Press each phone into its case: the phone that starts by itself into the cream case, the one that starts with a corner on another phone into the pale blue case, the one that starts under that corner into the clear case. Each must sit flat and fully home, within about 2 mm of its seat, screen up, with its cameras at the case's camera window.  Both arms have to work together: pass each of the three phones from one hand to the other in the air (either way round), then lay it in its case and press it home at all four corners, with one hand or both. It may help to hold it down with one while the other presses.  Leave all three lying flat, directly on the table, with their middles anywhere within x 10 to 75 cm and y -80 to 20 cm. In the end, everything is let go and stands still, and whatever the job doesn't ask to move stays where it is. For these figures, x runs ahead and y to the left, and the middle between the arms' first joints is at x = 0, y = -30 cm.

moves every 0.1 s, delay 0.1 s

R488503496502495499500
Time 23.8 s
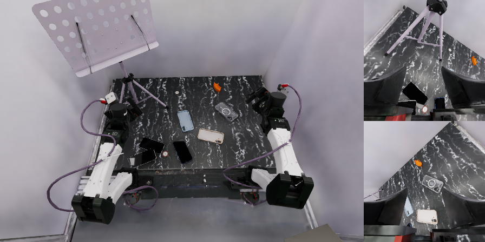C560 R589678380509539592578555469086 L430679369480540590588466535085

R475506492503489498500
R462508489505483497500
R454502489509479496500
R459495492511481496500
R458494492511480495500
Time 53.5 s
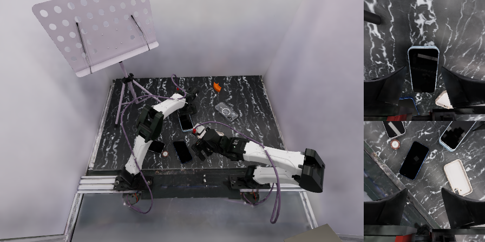C560 R519711330446571545564499577085 L499733394490591540598502521084

hold
hold
L498494498
L497487498499500499500
L497480502
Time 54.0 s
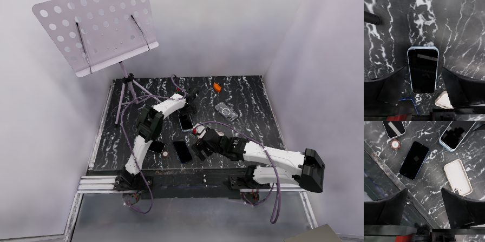C560 R519711330446571545564499577085 L499733394490591540598501521084

L496474507
L495477512500500499460
L493486514500500499460
L491506507498500501469
L492519501496500502500
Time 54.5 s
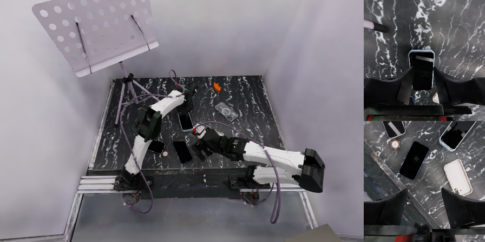C560 R519711330446571545564499577085 L499727398492590543598499522045

L496525499496501502500
L497530499497501501500
L497531499497501501500
L498530500
L500528502
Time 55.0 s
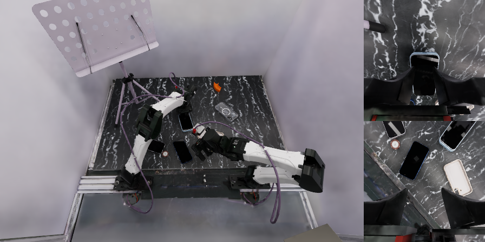C560 R519711330446571545564499577085 L497733398490591541598501522043

L499529502
L498527500
L498524499
L497523498497500501500
L497523497496500501500
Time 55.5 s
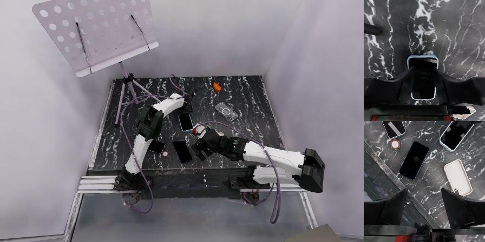C560 R519711330446571545564499577085 L498736399492590542598499521042

L497523497496500501500
L497523497496500501500
L496504497496500501500
L496485497496500501500
L496475497496500501500
L496466498497500501500
L499476483
L501487465497500502500
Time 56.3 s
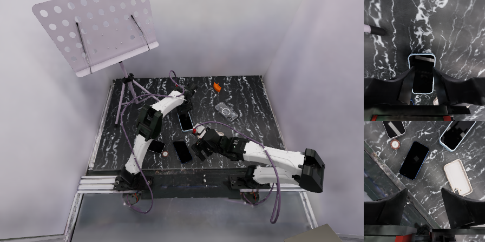C560 R519711330446571545564499577085 L499730400492590542598499521042

L503493457497500501500
L509490453
L516487457503499498500
L516489460504498497500
L513496472504498497500
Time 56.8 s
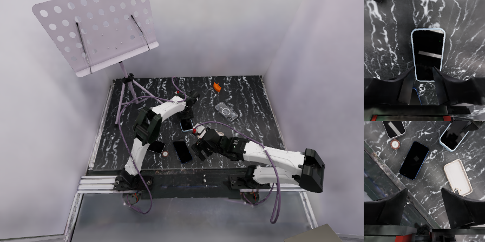C560 R519711330446571545564499577085 L498731385489593536598504519042

L509502483504497497500
L505507495504497498500
L504509501505497498500
L503509504505497498500
L503511504504498498500
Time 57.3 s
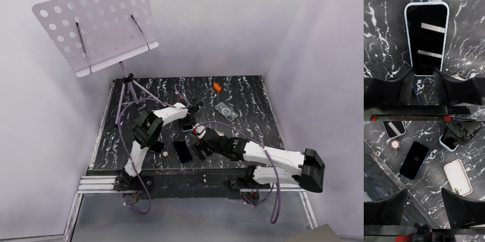C560 R519711330446571545564499577085 L501735376490592537598503520042

L502517503503498499500
L502524502502498500500
L502523502
L502523502
L502504501
